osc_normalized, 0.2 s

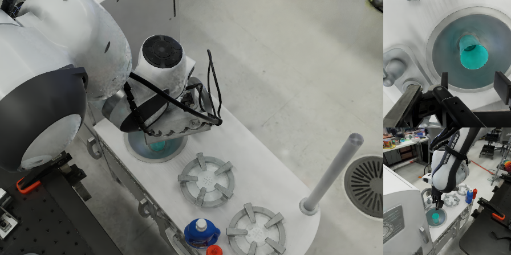R 595 191 92, 5 17 -99, -93 37 2, 57. Camera 323 -274 1052, 29 37 -88, 79 -61 0

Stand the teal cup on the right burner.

[-0.040, 0.039, -0.083, -0.062, 0.024, 0.008, -0.61]
